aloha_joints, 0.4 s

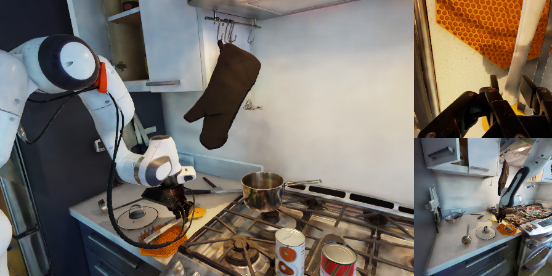R joints 9 27 -1 -129 0 167 5, 574 74 33, 17 1 -99, -5 100 0, 33. Camera -8 -553 568, 75 61 -26, 61 -79 -8
[0.155, 0.463, -0.020, -2.257, -0.008, 2.917, 0.084, 0.37]

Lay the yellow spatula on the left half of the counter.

[0.148, 0.495, -0.014, -2.234, -0.007, 2.930, 0.076, 0.37]
